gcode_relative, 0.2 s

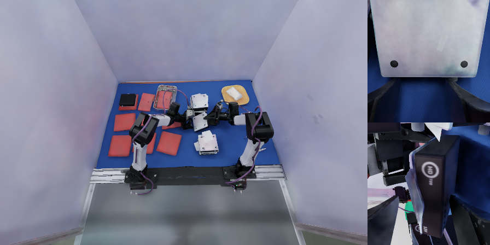R 344 -123 82, 24 94 -24, 0 -25 -97, 64. L 350 -30 28, 3 -90 -44, -100 -6 4, 58. Camera -140 45 955, 47 -1 -88, -4 -100 0

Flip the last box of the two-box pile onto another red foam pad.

T1 G91 G1 X-1.0 Y1.2 Z-13.9 A-4.1 B-0.5 C-0.5 S48.1
T2 G91 G1 X2.2 Y-3.1 Z3.7 A-0.6 B-0.4 C0.4 S57.5
